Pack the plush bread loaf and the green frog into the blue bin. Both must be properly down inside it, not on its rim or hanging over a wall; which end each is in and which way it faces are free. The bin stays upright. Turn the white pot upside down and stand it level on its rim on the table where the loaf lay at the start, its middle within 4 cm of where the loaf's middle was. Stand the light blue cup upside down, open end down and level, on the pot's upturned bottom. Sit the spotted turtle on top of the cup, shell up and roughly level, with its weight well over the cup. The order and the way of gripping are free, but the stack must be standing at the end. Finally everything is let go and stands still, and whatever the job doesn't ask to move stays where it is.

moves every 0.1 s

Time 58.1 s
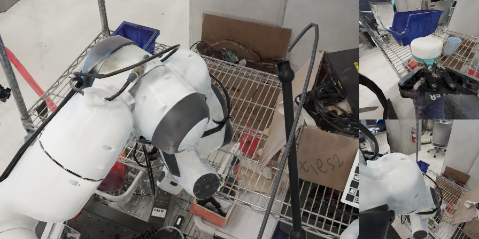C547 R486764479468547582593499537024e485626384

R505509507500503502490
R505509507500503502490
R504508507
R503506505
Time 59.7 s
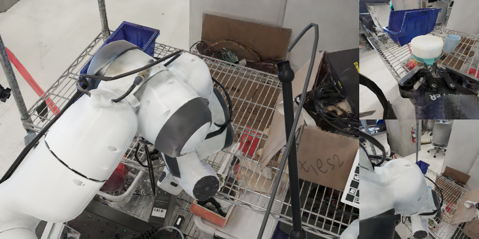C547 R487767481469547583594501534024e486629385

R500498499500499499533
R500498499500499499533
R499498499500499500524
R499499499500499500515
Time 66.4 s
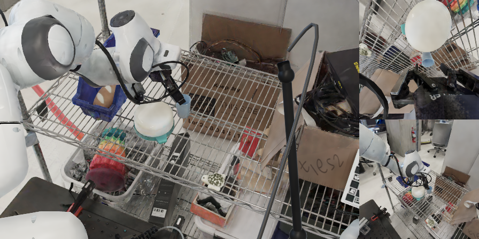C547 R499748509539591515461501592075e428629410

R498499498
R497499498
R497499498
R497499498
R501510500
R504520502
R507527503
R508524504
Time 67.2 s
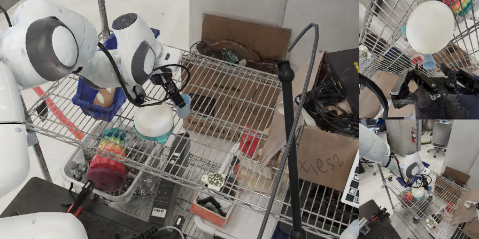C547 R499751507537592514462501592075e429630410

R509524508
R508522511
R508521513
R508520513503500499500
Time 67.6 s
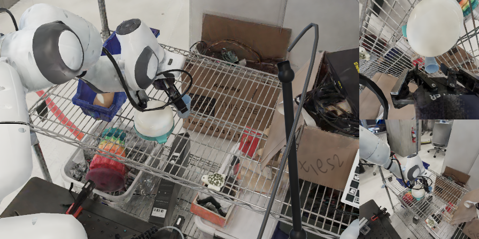C547 R501756507537592513462502593075e431633412

R507519513503500499500
R507518513503500499500
R506517513503500499500
R506517513504500499500
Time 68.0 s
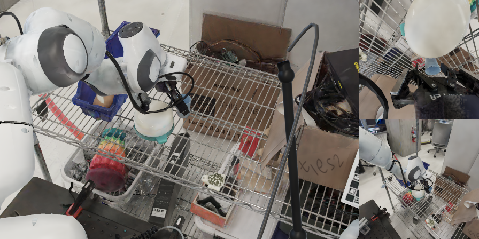C547 R502759508537592512462503592075e432635413

R505515512504500499500
R504513511504500500500
R503510510503500500500
R503508510503500500500
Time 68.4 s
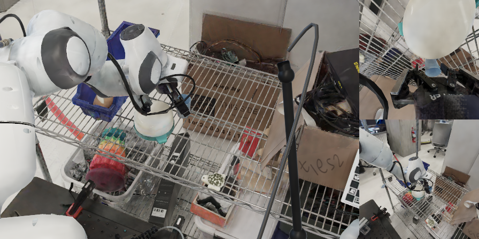C547 R503760508537592513462502592075e433637413

R503507510503500499500
R502508509503500499500
R502508508
R501507505
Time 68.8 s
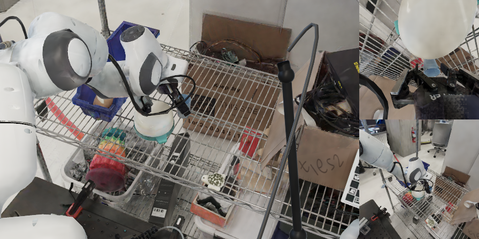C547 R503762510537592515462501592075e433639414

R501504503
R501500502
R501498501
R501497500
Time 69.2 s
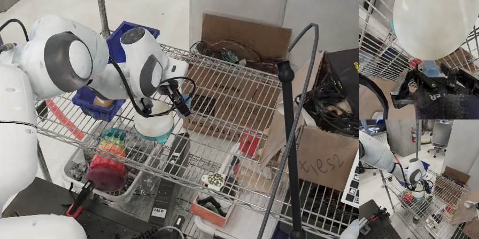C547 R503763511537591516462500592075e433640414

R500498499
R500498498
R500499498
R499499498
R499499498
R499499498
R500499498
R499499498500500500460
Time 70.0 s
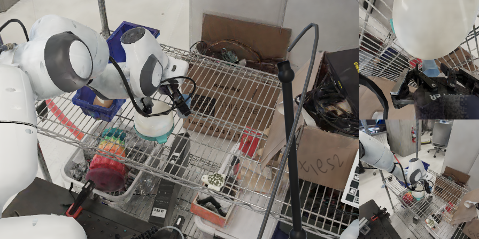C547 R504762511537591516462500592073e433640414

R499499498500500500460
R499499498500500500460
R499499498500500500460
R499499498500500500460
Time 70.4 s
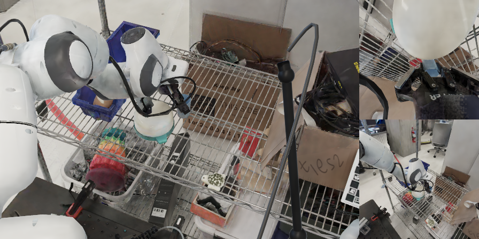C547 R504762511537591516462500592047e433640414

R499499498500500500460
R499499498500500500460
R499499498500500500460
R499499498
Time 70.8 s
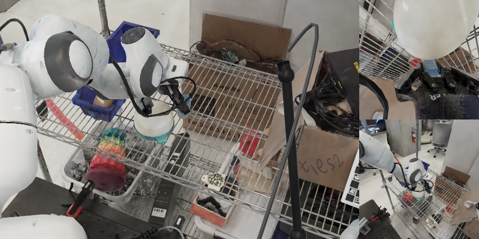C547 R504762511537591516462500592047e433640414

hold
hold
hold
hold
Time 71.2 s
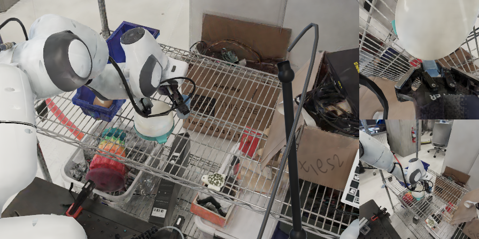C547 R503762510537591516462500592047e433639414

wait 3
R501480500500502502490
R500459500500503504490
R498446498501507511490
R494441494502510517490
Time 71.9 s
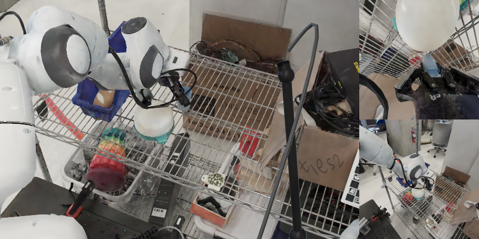C547 R504752512535592517466496594047e434633412

R492442492502512522490
R489445491503512525490
R488447492503511526490
R487449493503510526490
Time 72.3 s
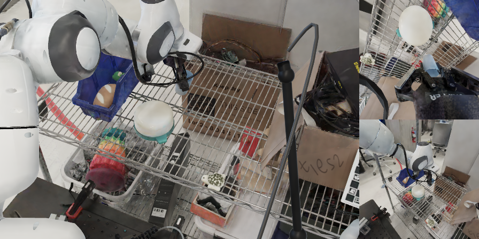C547 R503735510517597518483485597047e440621405

R487449494503510525490
R487449496504510525490
R487448498504510525490
R488447499504510525490
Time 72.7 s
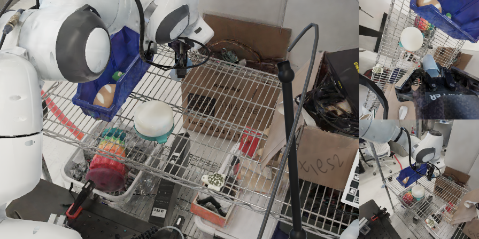C547 R501720508497598521500479598047e446612398

R489447500505511524490
R490447501505511524490
R481458496505512524490
R472469491504513525490
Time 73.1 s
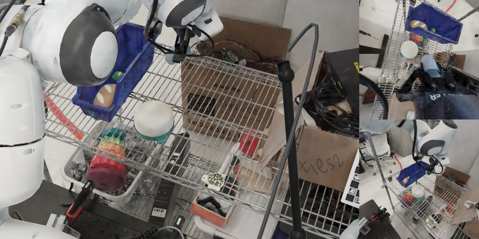C547 R498705507479593529517475595047e450607391

R462483485504513525490
R455493478503513524490
R465497481502509518490
R473509484502510518490
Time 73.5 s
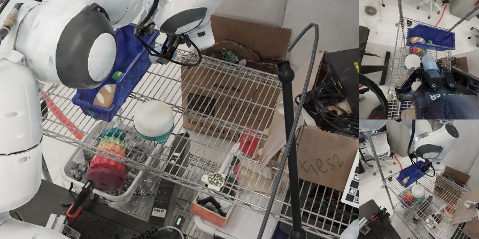C547 R487704503464586535533477591047e451602386

R480519489504511519490
R487532493505513521490
R493541495506513520490
R499534500505509514490
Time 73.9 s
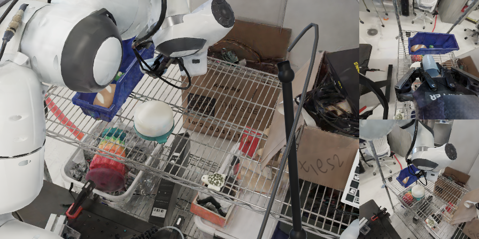C547 R481712498452577543549483586047e453602385

R501536504505509514490
R500538507506510516490
R500530509506508513490
R501535507506509514490
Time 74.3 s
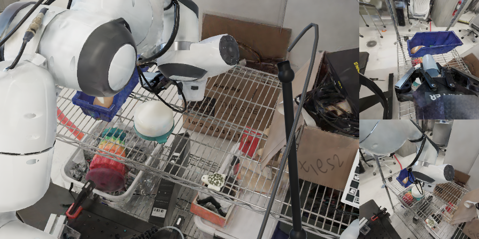C547 R480723497447568550559488580047e458607388

R501537508506510516490
R501529508506508514490
R501533508506508515490
R500531508507508516490
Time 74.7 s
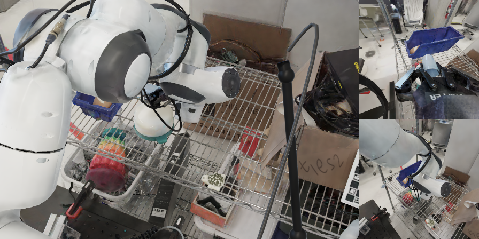C547 R479734497444560557568495573047e463612391

R500527509507507515490
R502525509506505511490
R504521511506503508490
R505516514506502506490
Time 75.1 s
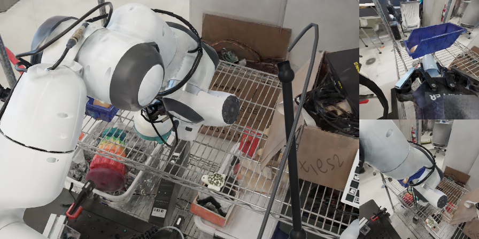C547 R478743495442553561573500569047e467618393

R505513515506501505490
R506511515506501504490
R506509515506501504490
R506508514506501503490
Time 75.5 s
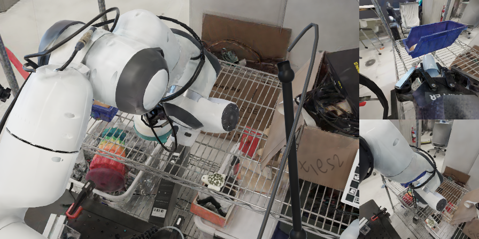C547 R477746495441552562573501568047e468621394

R506508513505501503490
R506508513505501503490
R507506513505501503490
R507504513505501503490
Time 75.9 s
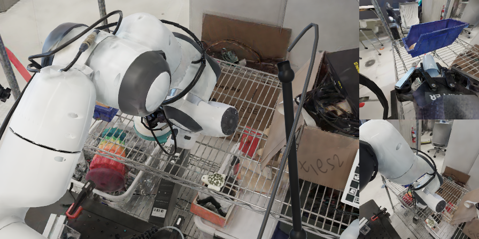C547 R477749495441551562574502568047e469623395

R507501513506501503490
R507499513506501503490
R507498513505500502490
R507498513505500502490
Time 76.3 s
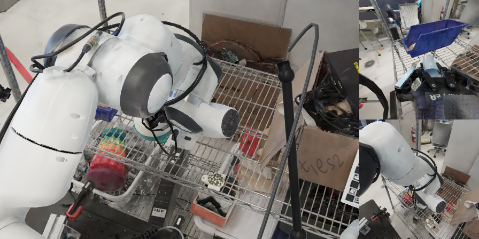C547 R478749497441550563574502568047e470624396

R506499510504500502490
R504501507503500502490
R502502503
hold
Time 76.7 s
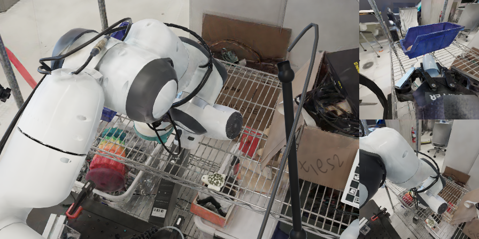C547 R479750499440547565574501567047e472626396

hold
R498498500
R498498500
R499498499
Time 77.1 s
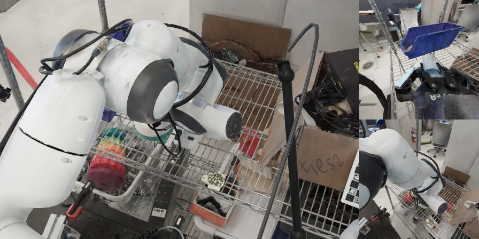C547 R479750499440546565574501568047e472627396

R499499498
R500499498
R500499498
R500499498
R500499498
R500499498499500499520
R500499498499500499520
R500499498499500499520
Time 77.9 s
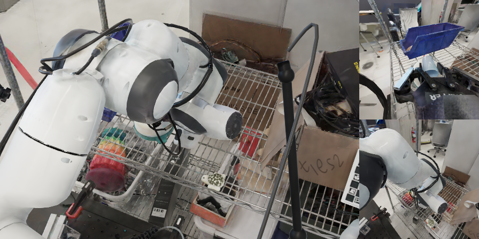C547 R479749499440546565574500568058e472627396

R499500498499500499513
R499500497
R499501497
R500502498
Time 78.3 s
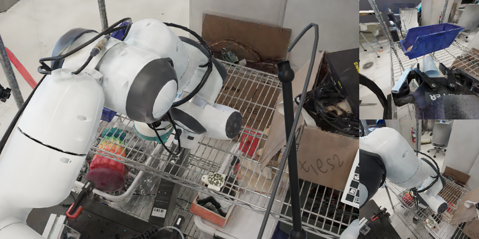C547 R479749499440546565574500568067e472626396

hold
hold
hold
hold
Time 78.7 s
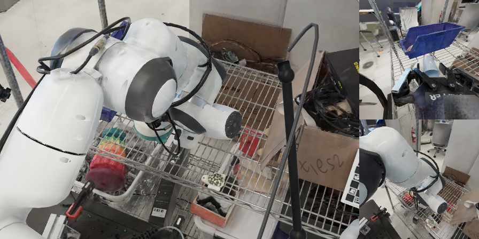C547 R479749499440547565574500568067e471626396

hold
R500501500494500495500
R500501500488500489500
R498501500483500485500
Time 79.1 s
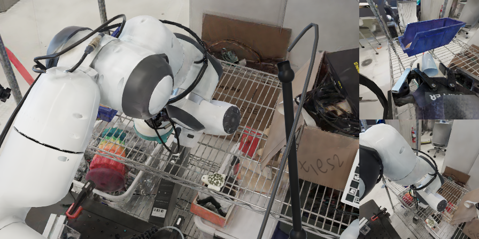C547 R480751499443552563574500567067e470625396

R496498500481499483500
R496498498480499483500
R498500496480500483500
R500502494480500483500
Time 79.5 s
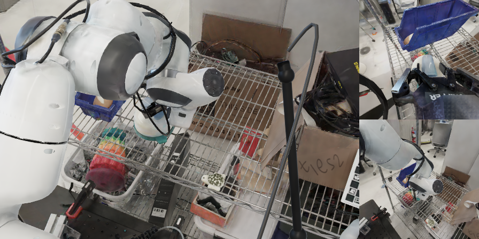C547 R479750500456575549574499567067e458619399

R501504494480500483500
R501505494480500483500
R501506495480500483500
R501506496480500483500
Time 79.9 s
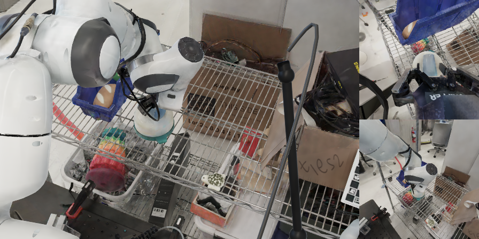C547 R479750498471590532573500568067e447617401

R502506497480500482500
R504506499480501482500
R504508501480501482500
R504512501479500482500
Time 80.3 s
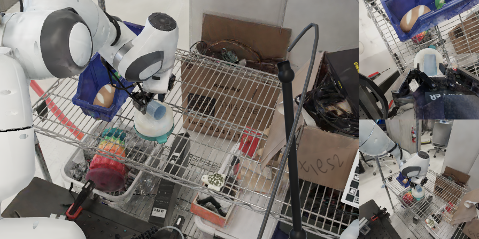C547 R479748497489598514574498567067e436618403

R505515500478500482500
R507516500477500482500
R508516501477500482500
R509515501477500481500
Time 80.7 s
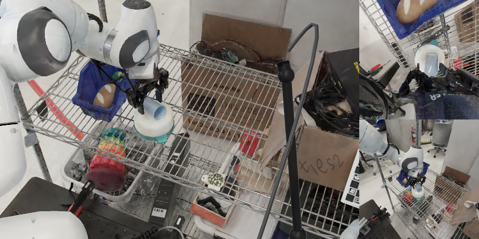C547 R478748496506600495574499567067e427624407

R510514502477499480500
R510514502482499485500
R509514503488499490500
R509513501492500495500
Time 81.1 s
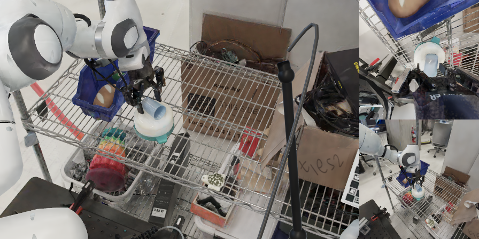C547 R478749497519597482573498568067e422631411

R510511498494500497500
R508508497494500498500
R506508497495500499500
R504508499496500499500
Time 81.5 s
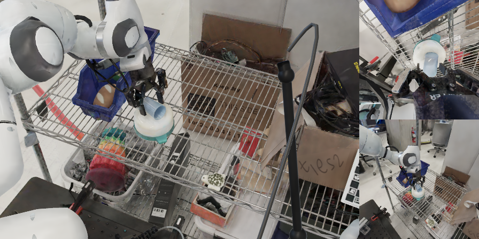C547 R480751496521595478574499568067e422634412

R502506502
R500503503
R498501503
R498499502
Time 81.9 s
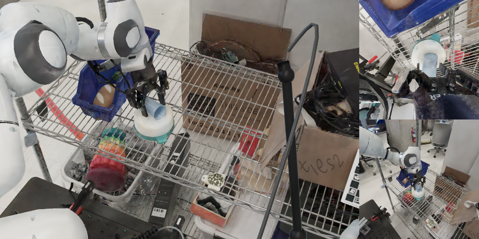C547 R481752497522595476574500568067e423637413

R498499500
R498499499
R498499498
R498499498
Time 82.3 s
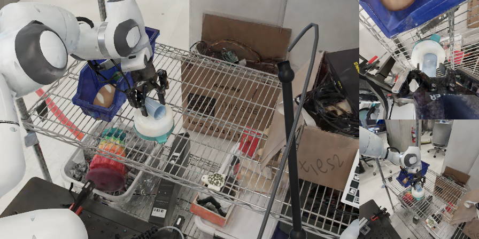C547 R481752497522595476574500568067e423637413

R498499499
R498498499
R499498499
R499498499
R499498499
R499498498
R499499498
R499500497
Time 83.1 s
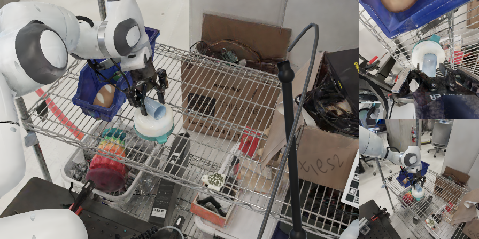C547 R481752497521595477574500568067e423637413

R500501497
R500501498500500500460
R500500499500500500460
R500500500501499500460
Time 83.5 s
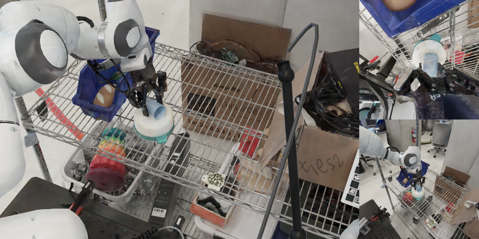C547 R481752496521595476574501567050e423636413

R500500501501499500460
R500500501501499500460
R501500502501499500460
R501501502501499500460
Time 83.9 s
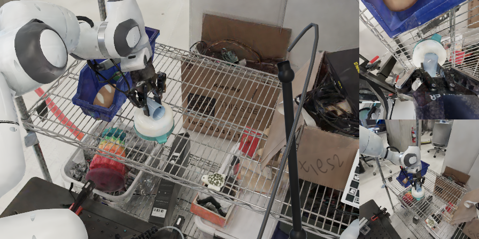C547 R480752496521595476574501567045e423636413

R501501502
hold
hold
hold
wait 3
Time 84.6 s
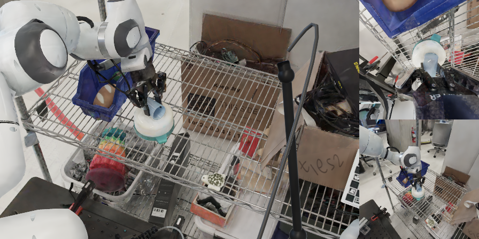C547 R481752497521595477574500568045e423635413

hold
R499492501505500505490
R499484501511500511490
R497479500516501516490
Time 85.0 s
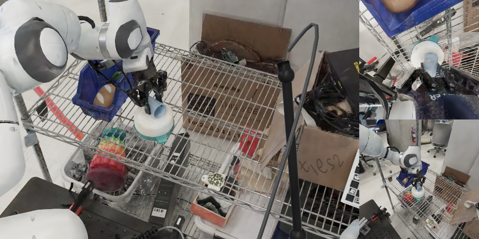C547 R481751498518597483572499569045e425633411

R496475498519501520490
R495478496519502522490
R493484495520502522490
R492490496520501522490
